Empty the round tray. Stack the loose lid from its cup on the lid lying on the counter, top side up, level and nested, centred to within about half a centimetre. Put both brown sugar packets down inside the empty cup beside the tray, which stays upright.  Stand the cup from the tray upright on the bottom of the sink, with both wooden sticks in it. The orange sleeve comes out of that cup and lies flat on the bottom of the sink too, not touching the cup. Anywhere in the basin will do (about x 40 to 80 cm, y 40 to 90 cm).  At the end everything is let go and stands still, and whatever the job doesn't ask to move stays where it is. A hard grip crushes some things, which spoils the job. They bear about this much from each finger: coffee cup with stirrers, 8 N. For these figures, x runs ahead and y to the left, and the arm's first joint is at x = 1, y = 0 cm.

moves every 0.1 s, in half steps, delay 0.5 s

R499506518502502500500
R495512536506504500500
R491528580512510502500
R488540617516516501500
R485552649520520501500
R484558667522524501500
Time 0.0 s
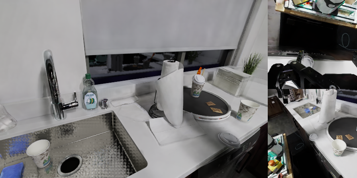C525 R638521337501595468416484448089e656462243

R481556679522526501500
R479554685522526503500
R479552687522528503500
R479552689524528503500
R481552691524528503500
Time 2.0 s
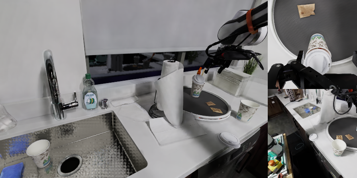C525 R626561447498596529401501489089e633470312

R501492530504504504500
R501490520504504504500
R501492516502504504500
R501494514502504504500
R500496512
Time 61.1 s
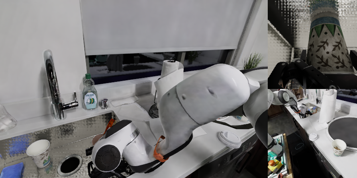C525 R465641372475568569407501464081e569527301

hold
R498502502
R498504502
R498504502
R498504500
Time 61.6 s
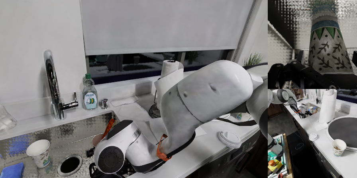C525 R466640370474568568407500464089e569525301

R496504500
R496504500
R496504500
R496504500
R496504500
R498504500
R498504500
R498502502
R496502502
R496500502
R496500502
R496500502
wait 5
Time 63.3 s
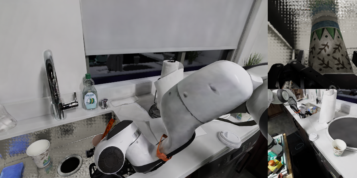C525 R466641370474568568407500464089e569525301

hold
R506486488
R511472474
R518444455
R528416439
R532382433498490494500
R536358435496482488500
R532356447491468482500
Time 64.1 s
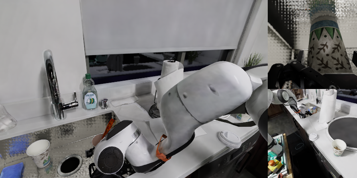C525 R465641370474568568407500464089e569524300

R528364455487456476500
R527384465485452473500
R527402471483454473500
R527420477483454473466
R527430479485454475466
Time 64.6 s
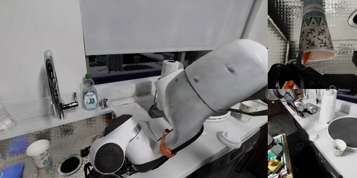C525 R463627362469568567409500459089e571513297

R532440487485454477468
R534448493485456477479
R542456502487456478490
R546462510487456478500
R555472520487456478500
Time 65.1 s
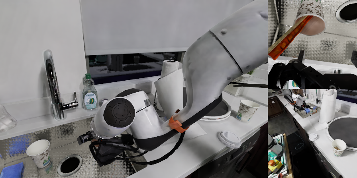C525 R462607359462576553424507436081e580499302

R561478528487456478500
R571488537487456478500
R576498543487454478500
R576506545487454478500
R572512547487454478500
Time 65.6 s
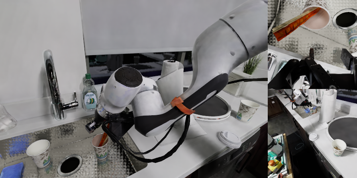C525 R465599363460584538443510418054e589495311

R557512534487460482500
R541508523489466486500
R518504503492476490500
R504502488492484492500
R497500478494490494500
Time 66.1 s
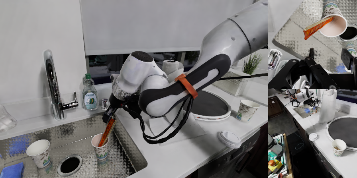C525 R476597376462590523466510406054e600494322

R495498474494492496500
R499496478494492496500
R501496480494494496500
R501496486496494496500
R502498492
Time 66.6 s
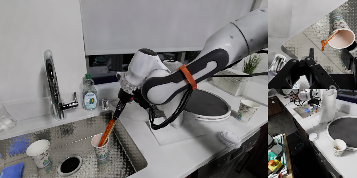C525 R483599383465592516480509403054e606497328

R504498498
hold
hold
hold
hold
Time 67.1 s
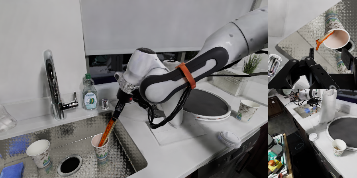C525 R483598380466593513483507402054e605497328

hold
hold
hold
hold
hold
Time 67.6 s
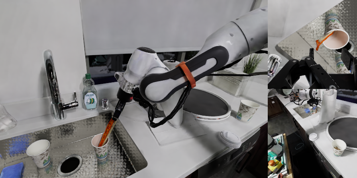C525 R483598380466593512483507402054e605498328

hold
R490512502498502500500
R480524507496502500500
R468540511494502500500
R459550516494502500500
R455556518
R455558520
R461552519
R467544517
R475526517
R481514517
R485504515
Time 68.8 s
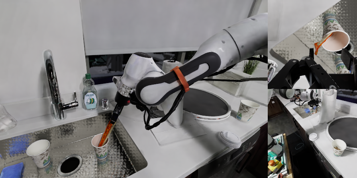C525 R481604380467594509483503402054e603502330

R489500514
R490502512
R490502510
R492504508
R494504504
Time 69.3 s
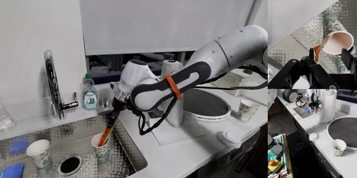C525 R477611381466594507482501402054e599509331

R496502504
hold
hold
hold
hold
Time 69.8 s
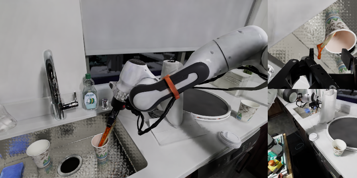C525 R476611382467594509482503402054e598510331

hold
R502500498498500500460
R502500498498500500460
R502500498498500500460
R500500498498500500460
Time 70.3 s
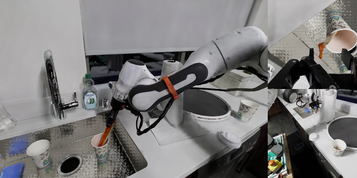C525 R475611383467594509482504402054e597511330

R500498498498500500470
R500498498498500500480
R500498498498500500491
hold
hold
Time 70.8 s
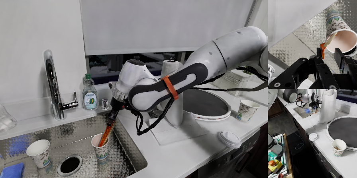C525 R475611383467594509482503402025e597511330

hold
hold
hold
hold
hold
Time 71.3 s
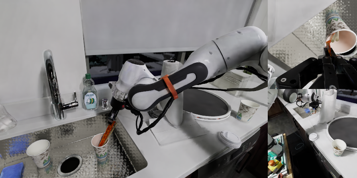C525 R475611383467594509482503402005e597511330

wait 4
R504488502
R510476506
R518454509
R528436513
R543408518
R555388518
R565378516
R570376511504500496496
R566388502504498494496
R560402494504496494496
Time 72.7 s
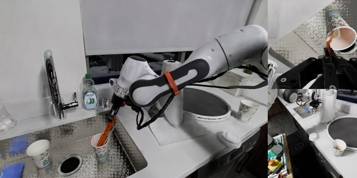C525 R476606384465594507482501402005e600509331

R535428473504492494496
R512446456502488496496
R481474425502480498496
R457494406500476498496
R436522386502472498496
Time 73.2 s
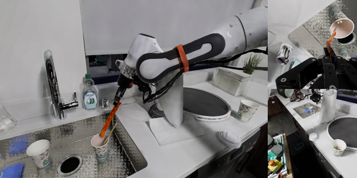C525 R481587390464593507482501402005e607499330

R417542377502472500496
R405562371500474500496
R397576378502474502496
R392582390502476504496
R388584400506478508496
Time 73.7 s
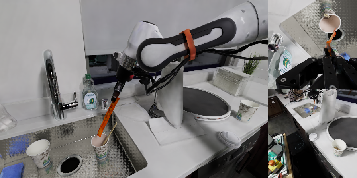C525 R479577380463593503494500400005e608494327

R384584404506478508496
R382584404508478508496
R383580408508480508496
R385576414508480508496
R395566430508484508496
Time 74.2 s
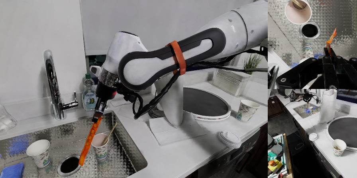C525 R463587353464593492512496401005e597500324

R408558445508486508496
R429544467510490506496
R445532482510494504496
R466520499510498502496
R478508511510500500496
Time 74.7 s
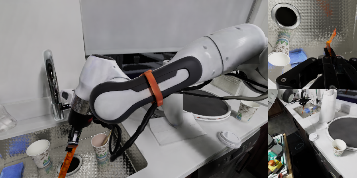C525 R445601330463592485527495404005e583513318

R487504515512500500496
R491500514512500500496
R492500510512500500496
R492502508510500500496
R494502506508500500496
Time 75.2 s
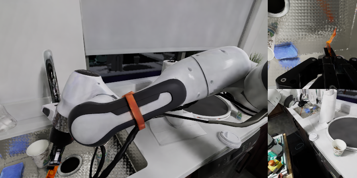C525 R435609321461590482533495406005e575525312

R496502504
R498502502
hold
hold
hold
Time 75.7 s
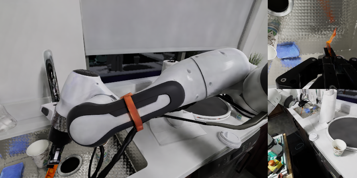C525 R434609323461591484533498406005e574526311

hold
hold
hold
R494508498
R490516496
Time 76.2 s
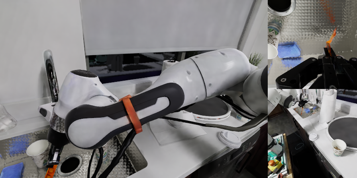C525 R434609323461591486534500406005e574526310

R492528496
R496536498
R518540507
R539538517
R559542526
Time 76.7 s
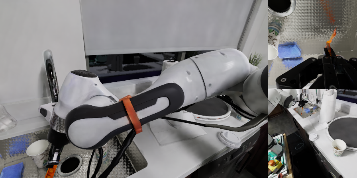C525 R434609323461591486533500405005e574526310

R583550527
R599566524
R609578520502496496496
R609588514502496494496
R608596510504494494496
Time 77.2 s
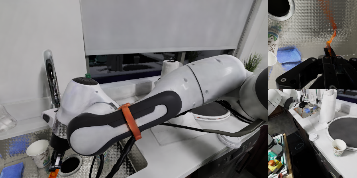C525 R434615324461591487532500405005e574529311

R606610506504494492496
R598614504504494494496
R580606501502494498496
R564600500
R548596500
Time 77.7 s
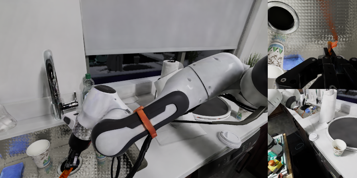C525 R443622330458590486530499405005e580526319

R538592501
R528576501
R520562501500494502496
R510536502500494504496
R504518504500494504496
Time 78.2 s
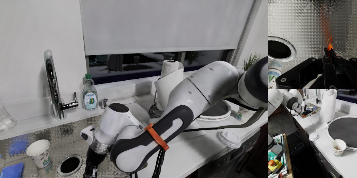C525 R458643333462592488531500405005e583529323

R502508504502494504496
R502508502502494502496
R502508502502494502496
R502508502502494502496
R504508500
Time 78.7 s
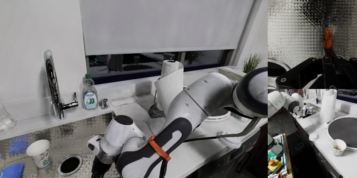C525 R462655333462592487530499405005e583535324

R504508500
R504508500
R504508500498500502540
R504508500498500502540
R504508500498500502538
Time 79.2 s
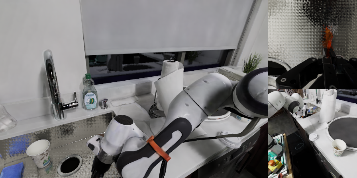C525 R462654333462592487532500405005e583535324

R498500500498500502528
R494490502500500502518
R494486502500502502509
R494486500
R498490496
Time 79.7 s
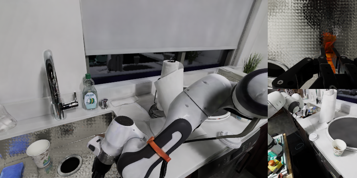C525 R463656333463592487533500406022e583536324

R500492494
R502494496
R504494498
R504496498
R506496498
